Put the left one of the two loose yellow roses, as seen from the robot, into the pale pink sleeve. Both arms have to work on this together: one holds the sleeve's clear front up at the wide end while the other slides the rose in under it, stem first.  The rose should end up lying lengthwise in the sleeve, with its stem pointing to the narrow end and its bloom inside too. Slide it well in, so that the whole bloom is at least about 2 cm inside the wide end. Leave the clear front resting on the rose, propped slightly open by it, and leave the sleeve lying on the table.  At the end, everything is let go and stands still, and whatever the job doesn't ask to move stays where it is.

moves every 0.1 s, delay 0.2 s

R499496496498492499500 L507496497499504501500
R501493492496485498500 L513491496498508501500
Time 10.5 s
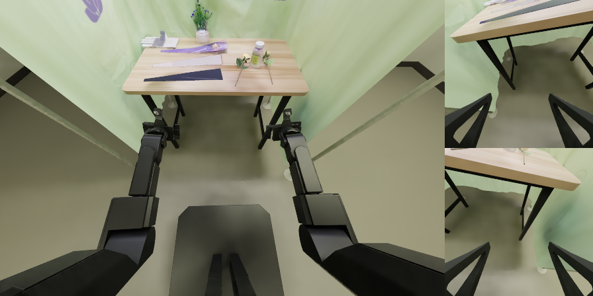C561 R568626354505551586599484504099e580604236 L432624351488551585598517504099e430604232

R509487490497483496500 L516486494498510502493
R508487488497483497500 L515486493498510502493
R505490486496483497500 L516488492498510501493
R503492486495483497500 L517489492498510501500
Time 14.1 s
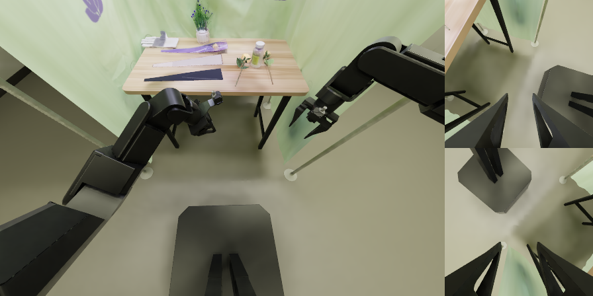C561 R565590317470593480430493571058e627527281 L492595326552582525535506407041e412585266

R504486493505489494500 L505493501499505502500
R503489493504491495494 L508495500498504501500e495480518
R503491492503490495494 L510494497498506501500e494475521
R501488494504489495500e495469503 L507493500500506503500
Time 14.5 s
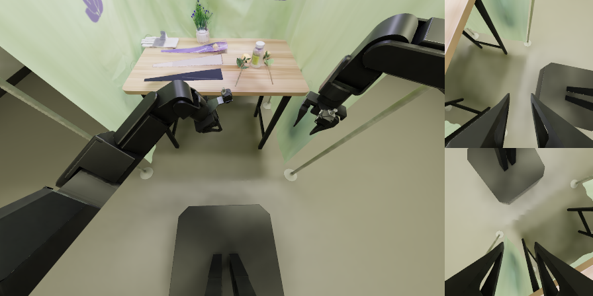C561 R565585314482597482417494555050e626513284 L498592324553583516525503403036e411578275

R499489498503493498500e495471502 L502495503
R503491497502495497495 L504497500499502500493e494480513
R501493497502494497495 L506495499499504500493e493474517
R499491497503493497500 L501495502500504503500
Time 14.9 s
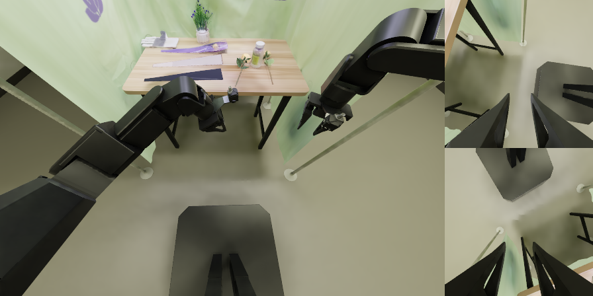C561 R565582312487598483412497547045e625506284 L501591323553584512519503402036e411573280

R498490498504493497500e493477503 L503495502499503501500
R498491497504492497500e492474503 L506497499499503501500e500482513
R500491498502494497500 L505495501499503500500e498478514
R500495499502497498500 L501494503
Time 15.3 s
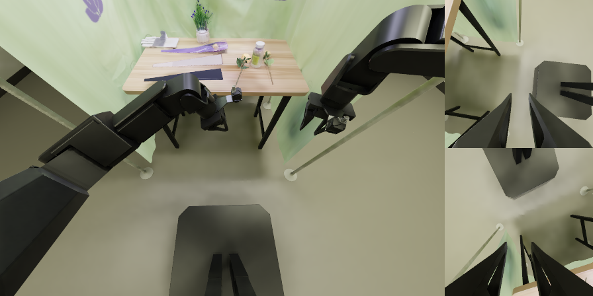C561 R566581311492599485408498540040e623502285 L503590322553585508514500401029e409567284

R500498500 L496498505
R499497501 L497501503
R498497500 L497500502
R498497501 L498499502
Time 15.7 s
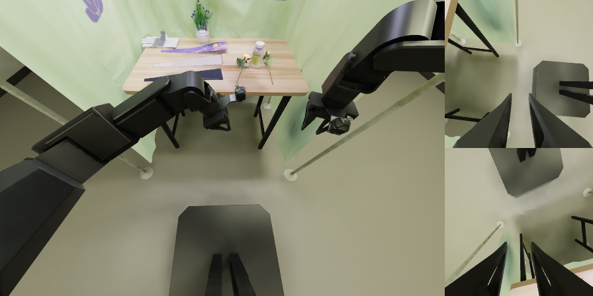C561 R566579310495599487407500536040e622497285 L505589321553585505511499401029e409562288

R499498500 L498499502
R499498500 L500498501
R500498501 L501498501
R500498500
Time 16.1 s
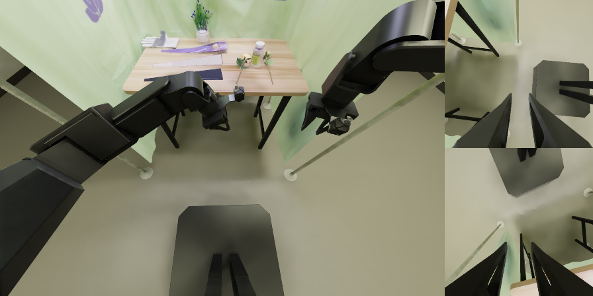C561 R566579310496599487406501535040e622497286 L504589322553585506511499401029e409562288

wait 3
B505502501
B509503500
B514504500
B518506499
B520506499
B520507499
B520507500
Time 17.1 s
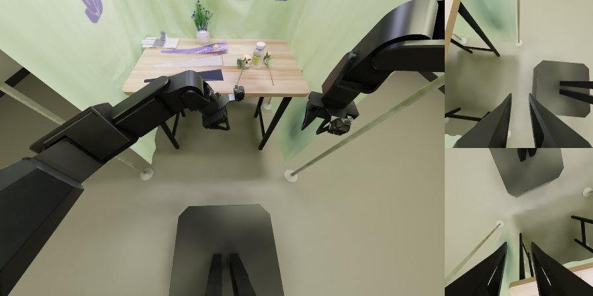C561 R566579311496599487406500535040e621497286 L504589323553585506511500401029e409561288

B519507499
B519506499
B519506499
B519506499
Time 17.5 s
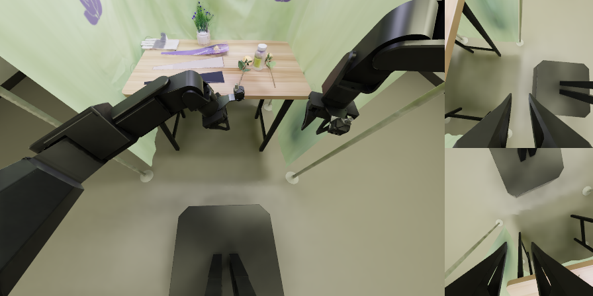C562 R567579309496599487407500537040e623497283 L506589321553585505510499400029e410561288

B520506499
B520507499
B520507499
B520507499
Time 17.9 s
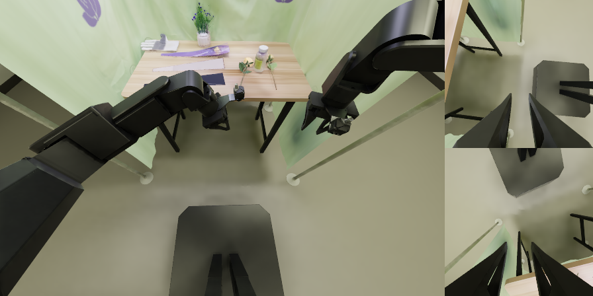C561 R566579306496599487407500536040e621497281 L504589319553585505510499401029e408561286

B520507499
B519506499
B519506499
B519506499
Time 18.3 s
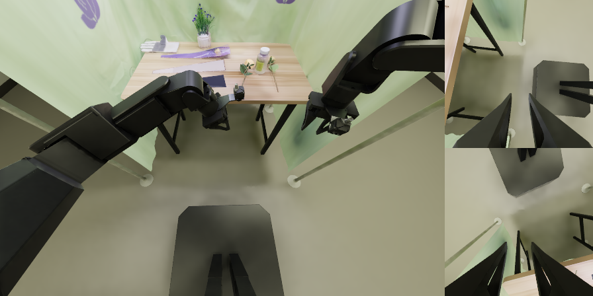C561 R566583313496599487407500536040e621501287 L504593325553585505511499401029e409565291

B519506500
B520507499
B520507499
B520507499
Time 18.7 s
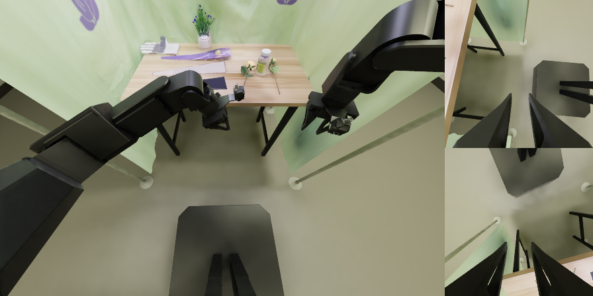C561 R564581310496599487407500536040e619499285 L502591322553585505511499401029e407564289

B520507499
B519506499
B519506499
B519506499
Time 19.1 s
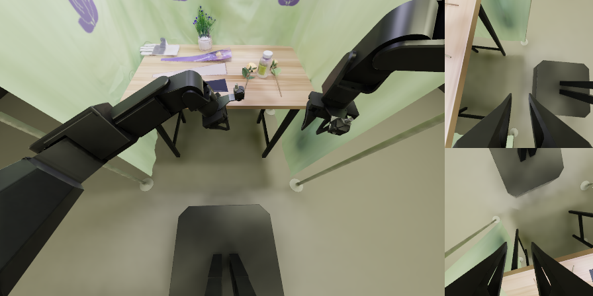C561 R562577311496599487406500535040e617495285 L500587323553585506511499401029e405560288

B519506499
B519507499
B520507500
B520507500
